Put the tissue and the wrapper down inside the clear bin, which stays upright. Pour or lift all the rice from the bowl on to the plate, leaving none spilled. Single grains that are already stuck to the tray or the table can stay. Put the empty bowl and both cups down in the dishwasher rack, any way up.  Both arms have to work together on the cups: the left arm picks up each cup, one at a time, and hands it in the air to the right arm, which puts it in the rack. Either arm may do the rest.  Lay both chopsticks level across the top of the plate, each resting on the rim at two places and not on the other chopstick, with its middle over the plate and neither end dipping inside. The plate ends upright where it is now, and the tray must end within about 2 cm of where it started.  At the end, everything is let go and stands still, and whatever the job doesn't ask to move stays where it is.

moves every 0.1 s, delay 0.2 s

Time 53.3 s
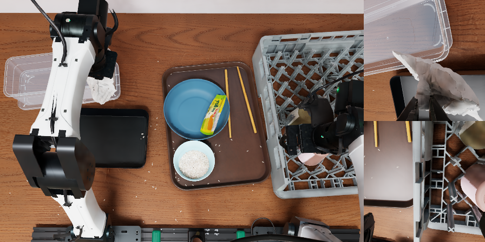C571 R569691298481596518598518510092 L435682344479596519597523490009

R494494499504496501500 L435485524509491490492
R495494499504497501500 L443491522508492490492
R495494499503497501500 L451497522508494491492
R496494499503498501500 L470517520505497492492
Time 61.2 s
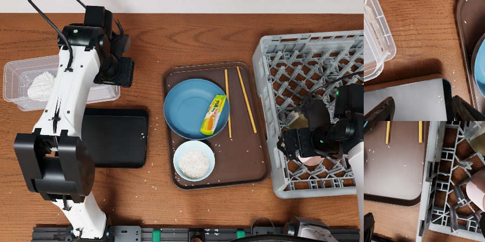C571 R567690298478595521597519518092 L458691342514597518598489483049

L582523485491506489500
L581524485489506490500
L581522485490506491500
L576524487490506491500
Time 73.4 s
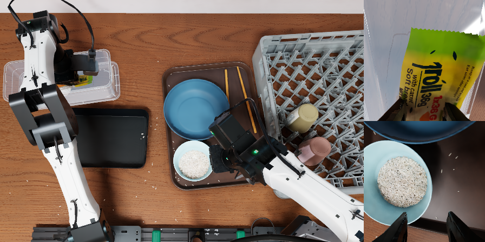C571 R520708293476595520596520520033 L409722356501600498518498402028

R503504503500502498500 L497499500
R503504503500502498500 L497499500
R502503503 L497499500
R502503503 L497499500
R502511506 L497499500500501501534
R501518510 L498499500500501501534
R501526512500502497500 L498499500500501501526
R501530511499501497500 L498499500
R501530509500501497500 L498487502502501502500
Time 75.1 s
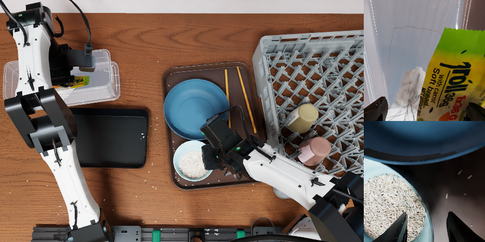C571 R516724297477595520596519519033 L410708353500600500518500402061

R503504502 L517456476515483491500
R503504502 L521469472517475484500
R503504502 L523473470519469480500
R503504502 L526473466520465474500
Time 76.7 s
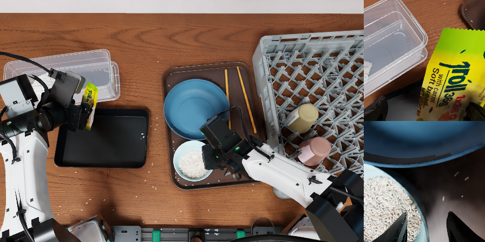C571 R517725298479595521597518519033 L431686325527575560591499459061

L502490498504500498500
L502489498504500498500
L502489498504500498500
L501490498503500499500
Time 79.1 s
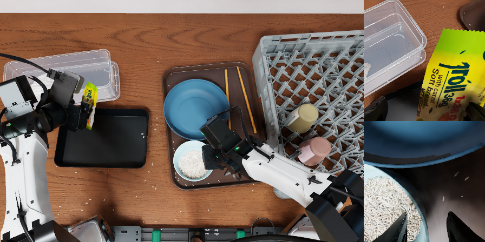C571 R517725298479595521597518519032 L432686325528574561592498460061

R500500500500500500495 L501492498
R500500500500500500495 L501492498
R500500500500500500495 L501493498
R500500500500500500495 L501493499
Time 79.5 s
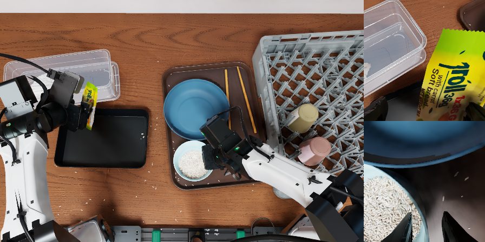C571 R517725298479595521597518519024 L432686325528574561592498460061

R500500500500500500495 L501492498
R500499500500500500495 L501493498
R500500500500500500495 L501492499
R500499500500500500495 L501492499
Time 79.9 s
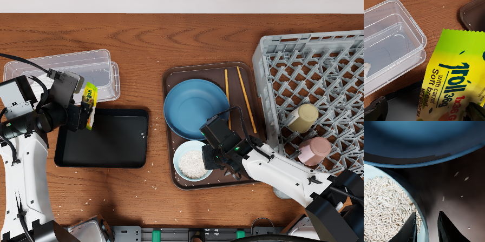C571 R517725298479595521597518519016 L432686325528574561592498460061

R500500500500500500495 L501493498
R500500500500500500495 L501493498
R500500500500500500495 L501492499
R500500500500500500495 L501493498
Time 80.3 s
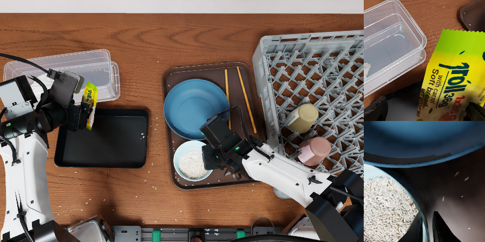C571 R517725298478595521597518519007 L432686325528574561592498460061

L501493498
L501493498
L501492499
R501500500500500500508 L501492498
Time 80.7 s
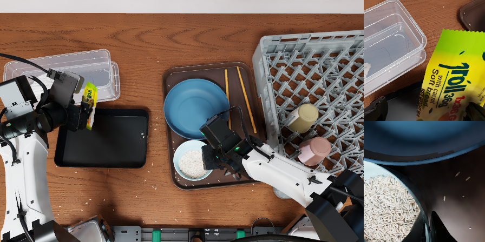C571 R517725298478595521597518519005 L432686325528574561592498460061

L501494499
L501495499
L501496499
L500496499
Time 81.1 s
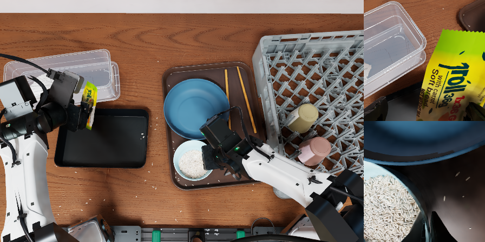C571 R517725298478595521597518519005 L432685324528573562592498460061

L500496499
L501496499
L501496499
L501496499
L501496499
L501496499
L501496499
L500498499
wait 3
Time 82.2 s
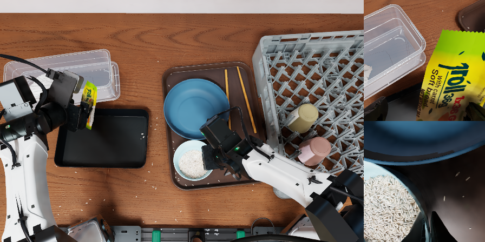C571 R517725298478595521597518519005 L432684324529572563592499460061

R496487502502500502490
R491474505504500503496
R491461504504499504497
R488449507505498505497
R484437517507496508497
R484432523507495509497
R488441532506490506497
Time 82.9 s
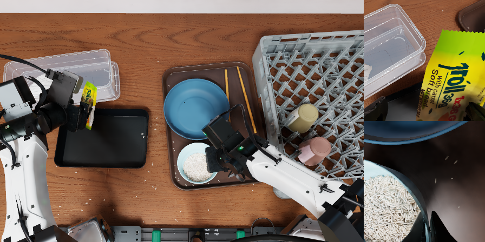C571 R520719295482597518597515518005 L432684324529572563592498460061

R491451539504486503497
R494462550506480499497
R496473556506476495497
R497479560507472492497
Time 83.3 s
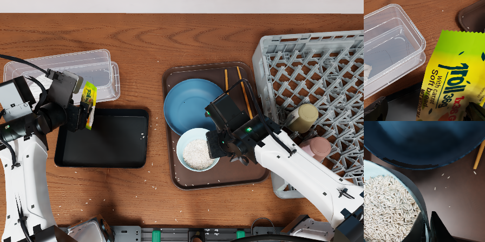C571 R519705303481596519596514525005 L432684324529572563592498460061

R497481564508470490497
R497482565510468489497
R499483564512468488497
R493484558515468486497
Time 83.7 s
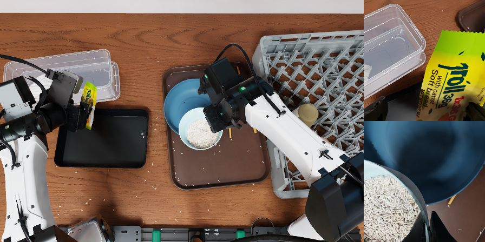C571 R520701320487598516588504548005 L432684324529572563592498460061

R488484553517468485497
R486485548519469484497
R486486546520471483497
R484485543521471482497
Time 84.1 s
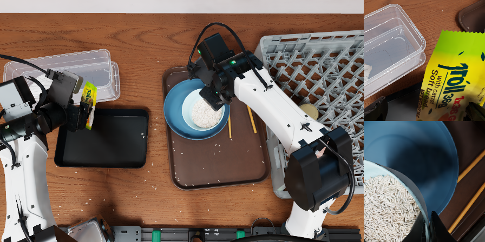C571 R519700337495597525569485571005 L432684324529572563592498460061

R483485541521472482497
R486479533522474482497
R489474524524477482497
R490473511525480481497
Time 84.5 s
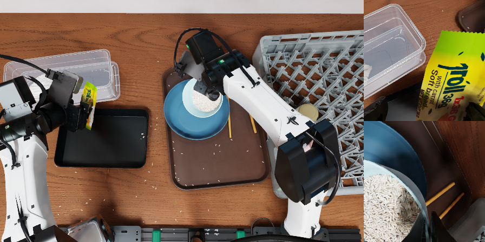C571 R515699350500590544543460581005 L432684324529572563592498460061

R492471500526483480497
R491460497530486483497
R492455496531488484497
R497460493529492484497
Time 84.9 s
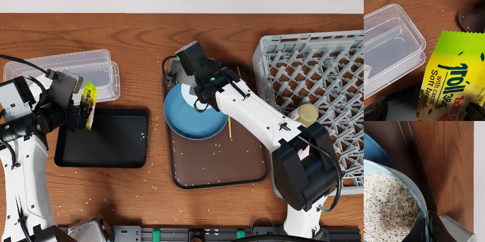C571 R510698355502575566518434573005 L432684324529572563592498460061

R499467491527495484497
R501476489524499485497
R501480488523501486497
R500486487521502487497
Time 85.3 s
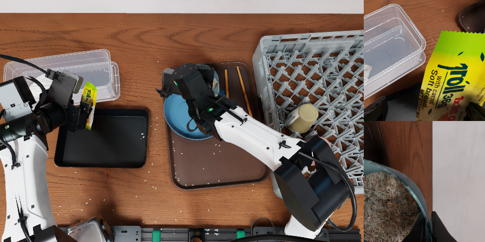C571 R507692353502550587503413550005 L432684324529572563592498460061

R500493487519502486497
R499498486516502486497
R498504485514502486497
R497507485513502486497
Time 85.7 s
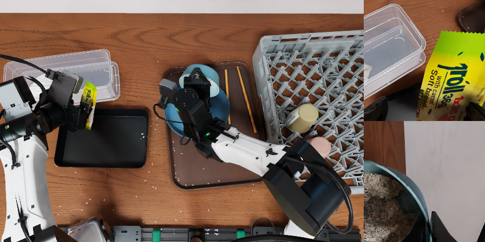C571 R506688350505525597496403525005 L432684324529572563592498460061

R496506486514502486497
R496506487512503486497
R496508488510503485497
R496507491507502487497
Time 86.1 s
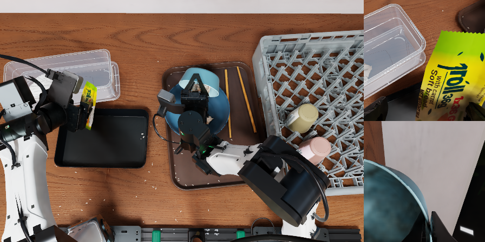C571 R506688345508504600491401505005 L432684324529572563592498460061

R496506494505501489497
R495505497502500492497
R493503499500499494497
R493501499500498497497
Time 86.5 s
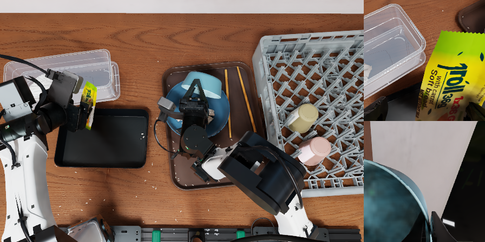C571 R506689342511493599482402495004 L432684324529572563592498460061

R493500500
R492500500
R492500500
R492500500
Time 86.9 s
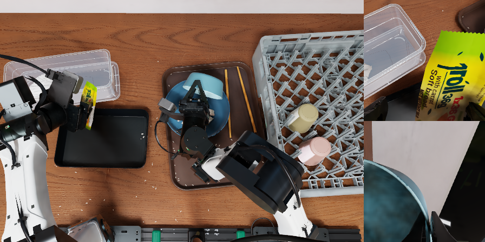C571 R507689342511493599479402496004 L432684324529572563592498460061

R492499500
R497491502500498501497
R502483503499497503497
R511476503495497506497
R516463502495496512497
R523458504494497518497
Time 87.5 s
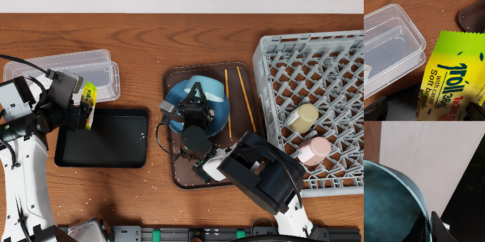C571 R508692342511499599473404502004 L432684324529572563592498460061

R525462504492498521497
R524463505490499524497
R521461507491500526497
R520460509491503529497
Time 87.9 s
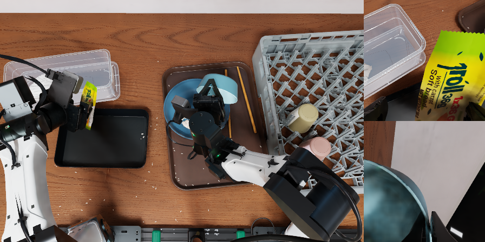C571 R518687341513517598476405520004 L432684324529572563592498460061

R519459511491505531497
R521460510489509532497
R522462510488511532497
R522469511486516533497
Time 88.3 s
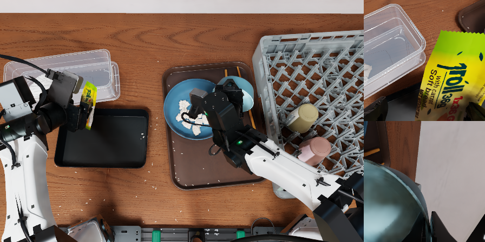C571 R530686340516542589490411544004 L432684324529572563592498460061

R523476512484519532497
R524477512483524533497
R524480513482527532497
R528484513485531533497
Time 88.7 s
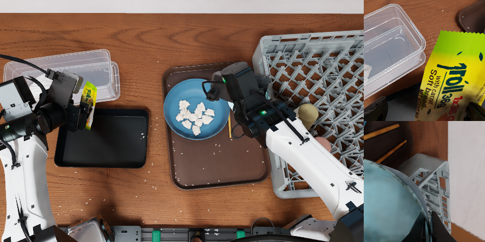C571 R543682339523568570518427566005 L432684324529572563592498460061

R531485514488533533497
R541489513493536534497
R548493513498537534497
R555496511501538534497
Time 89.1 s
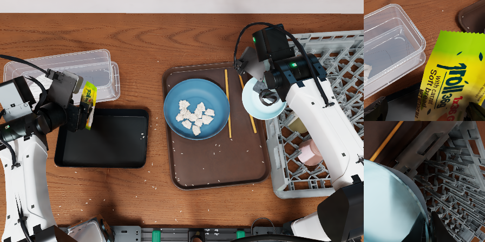C571 R558681339524588542557452567005 L432684324529572563592498460061

R557498510502538534497
R558498511503538533497
R559498512504538533497
R558498513504537532497
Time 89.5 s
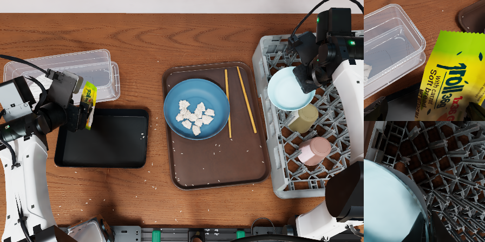C571 R582682340514595529591476534005 L432684324529572563592498460061

R558499514505536532497
R551505515505530527497
R545511516505524522497
R531518516505514515497
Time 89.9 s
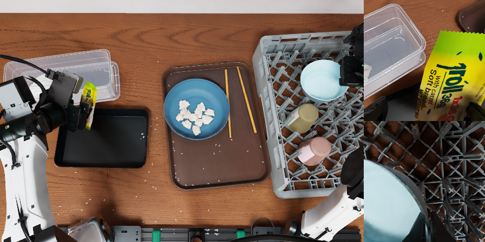C571 R606686340499597525600503492004 L432684324529572563592498460061

R523521516505506510497
R514515515505502506497
R508511512504500505497
R504502511504499503497
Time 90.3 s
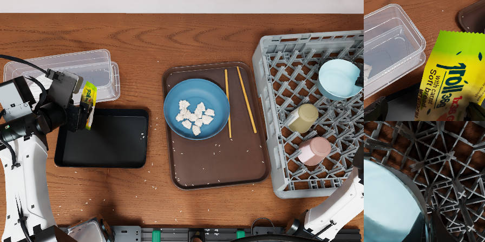C571 R618695342491596525596515475004 L432684324529572563592498460061

R502497510505499503497
R501495509505499502497
R501494509505499502497
R501494508504499502497
